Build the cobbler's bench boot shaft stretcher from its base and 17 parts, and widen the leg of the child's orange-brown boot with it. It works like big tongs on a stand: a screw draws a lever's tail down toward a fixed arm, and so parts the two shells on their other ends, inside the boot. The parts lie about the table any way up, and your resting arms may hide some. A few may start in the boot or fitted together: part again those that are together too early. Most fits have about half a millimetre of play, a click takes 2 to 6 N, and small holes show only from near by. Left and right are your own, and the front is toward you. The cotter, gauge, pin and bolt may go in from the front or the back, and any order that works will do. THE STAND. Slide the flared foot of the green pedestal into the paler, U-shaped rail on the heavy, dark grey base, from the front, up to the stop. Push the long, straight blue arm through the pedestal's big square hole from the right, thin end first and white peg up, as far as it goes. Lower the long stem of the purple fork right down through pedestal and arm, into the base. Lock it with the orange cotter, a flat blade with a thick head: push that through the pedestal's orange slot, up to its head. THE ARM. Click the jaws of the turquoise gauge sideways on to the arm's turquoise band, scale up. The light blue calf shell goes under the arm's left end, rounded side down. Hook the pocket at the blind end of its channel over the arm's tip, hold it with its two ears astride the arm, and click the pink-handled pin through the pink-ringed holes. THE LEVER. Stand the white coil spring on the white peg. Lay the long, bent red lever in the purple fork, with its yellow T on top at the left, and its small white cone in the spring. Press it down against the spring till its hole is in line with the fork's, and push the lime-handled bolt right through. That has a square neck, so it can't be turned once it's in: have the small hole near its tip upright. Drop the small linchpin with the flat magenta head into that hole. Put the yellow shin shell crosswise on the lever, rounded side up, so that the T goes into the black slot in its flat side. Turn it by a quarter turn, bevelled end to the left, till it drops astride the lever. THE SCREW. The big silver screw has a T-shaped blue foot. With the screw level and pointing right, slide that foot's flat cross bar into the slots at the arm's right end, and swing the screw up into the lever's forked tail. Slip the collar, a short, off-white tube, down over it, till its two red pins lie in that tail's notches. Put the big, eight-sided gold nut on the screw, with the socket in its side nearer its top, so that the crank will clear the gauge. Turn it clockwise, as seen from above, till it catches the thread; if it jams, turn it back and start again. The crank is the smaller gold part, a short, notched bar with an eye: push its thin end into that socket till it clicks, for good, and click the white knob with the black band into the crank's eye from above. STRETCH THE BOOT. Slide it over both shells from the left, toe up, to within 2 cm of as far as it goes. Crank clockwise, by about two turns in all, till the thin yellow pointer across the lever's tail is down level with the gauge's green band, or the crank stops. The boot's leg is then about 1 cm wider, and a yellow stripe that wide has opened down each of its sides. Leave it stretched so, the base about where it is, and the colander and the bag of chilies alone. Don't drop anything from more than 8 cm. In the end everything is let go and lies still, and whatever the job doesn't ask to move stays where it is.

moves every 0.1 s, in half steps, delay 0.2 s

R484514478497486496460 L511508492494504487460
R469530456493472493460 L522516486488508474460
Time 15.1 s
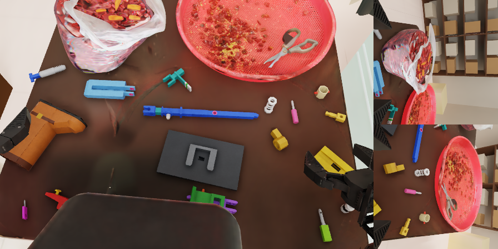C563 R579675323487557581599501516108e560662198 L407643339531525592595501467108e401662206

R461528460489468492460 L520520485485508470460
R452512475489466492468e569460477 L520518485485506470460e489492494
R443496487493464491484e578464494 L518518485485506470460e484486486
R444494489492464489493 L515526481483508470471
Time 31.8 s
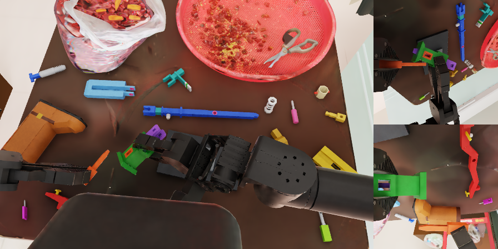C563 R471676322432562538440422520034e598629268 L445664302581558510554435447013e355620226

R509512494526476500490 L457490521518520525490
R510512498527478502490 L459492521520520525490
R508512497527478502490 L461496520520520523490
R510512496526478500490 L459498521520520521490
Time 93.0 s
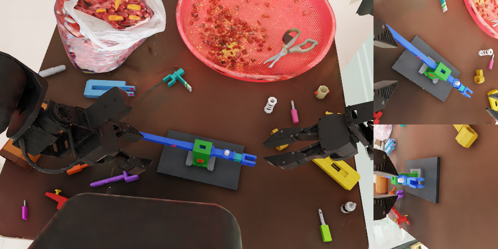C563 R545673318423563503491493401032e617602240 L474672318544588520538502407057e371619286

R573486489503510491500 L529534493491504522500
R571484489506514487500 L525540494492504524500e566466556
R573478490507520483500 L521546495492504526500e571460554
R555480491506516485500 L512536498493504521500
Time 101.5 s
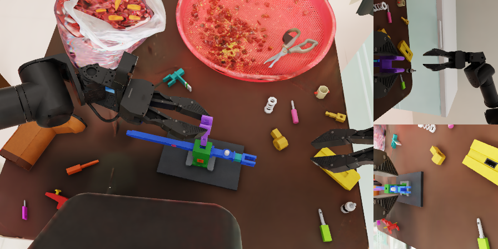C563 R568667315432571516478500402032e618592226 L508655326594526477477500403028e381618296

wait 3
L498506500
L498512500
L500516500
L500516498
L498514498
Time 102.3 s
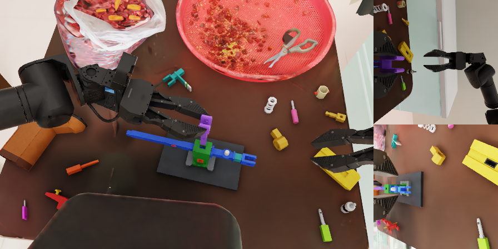C563 R568667315432571516478500402032e618592226 L508656327594526478477500403028e381618296

L498512498
L500510498
L502510498
L500510498
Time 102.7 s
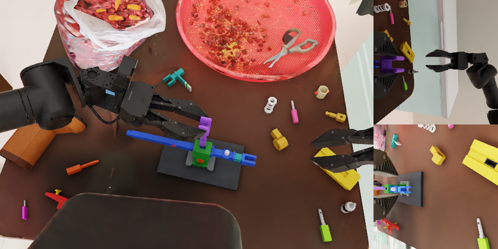C563 R568667315432571516478500402032e618592226 L508658327594526478477500403028e381620296

L500512498
L500512498
L500512498
L500510498
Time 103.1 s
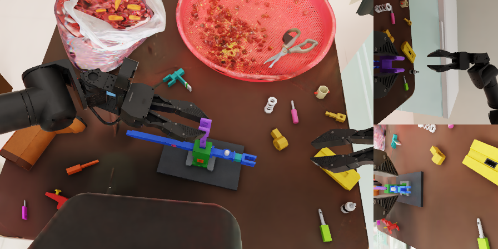C563 R568667315432571516478500402032e618592226 L508659327594526478477500403028e382620296

L500512498
L500512498
L498516498
L498514500
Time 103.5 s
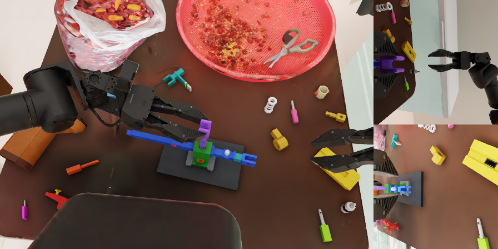C563 R568667315432571516478500402032e618592226 L508661327594526478477500403028e382621296

L500516500
L500518498
L500518498
L500516500
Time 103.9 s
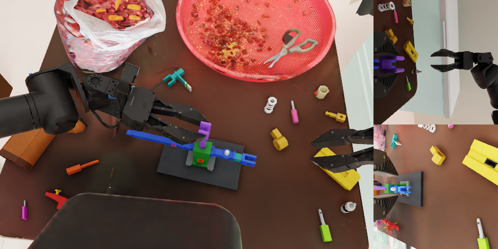C563 R568667315432571516478500402032e618592226 L508664327594526478477500403028e383622296

L500516500
L498516498
L498516498
L500518498
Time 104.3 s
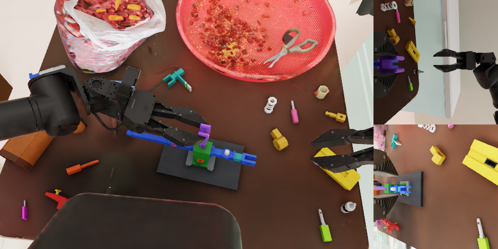C563 R568667315432571516478500402032e618592226 L508666327594526478477500403028e384624296

L500518498
L500516500
L500516500
L500516498e501514494
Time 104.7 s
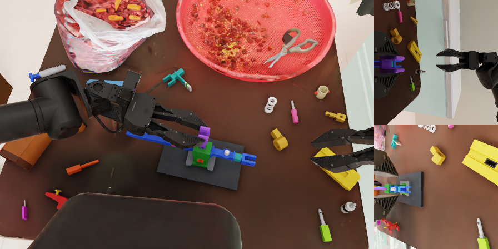C563 R568667315432571516478500402032e618592226 L508669327594526478477500403028e384625296

L498514498e499514492
L500512500
L500514500
L500514500
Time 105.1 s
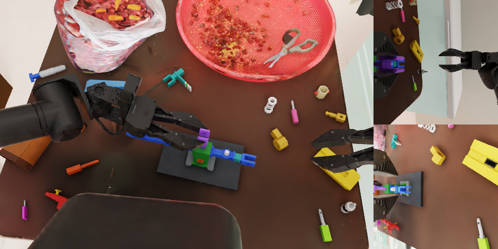C563 R568667315432571516478500402032e618592226 L508672327594526478477500403028e385627296

L500514500
L500516498
L498516498
L500516500
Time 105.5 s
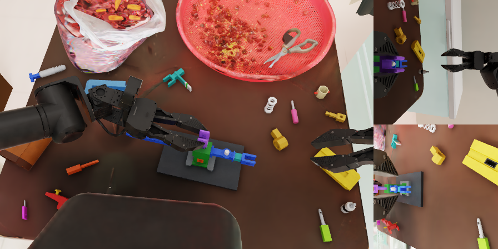C563 R568667315432571516478500402032e618592226 L508674327594526478477500403028e386629296

L500516500
L500516498
L498516498
L500518500
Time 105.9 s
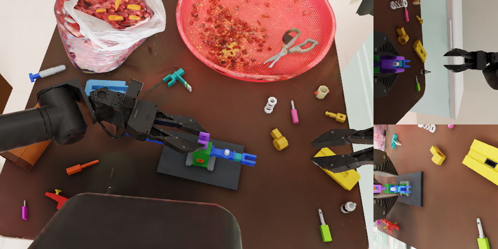C563 R568667315432571516478500402032e618592226 L508677327594526478477500403028e387630296

L500518500
L498516500
L498516498
L500514498
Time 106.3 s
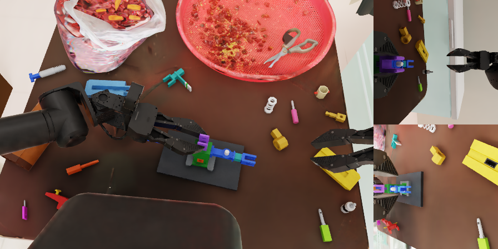C563 R568667315432571516478500402032e618592226 L508680327594526478477500403028e388632296

L500510500
L500506500
L500506498
L500508498
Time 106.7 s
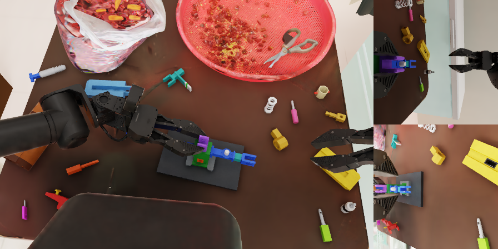C563 R568667315432571516478500402032e618592226 L508682327594526478477500403028e389633296

L498508500
L498508500498498502490
L500506500
L498506498
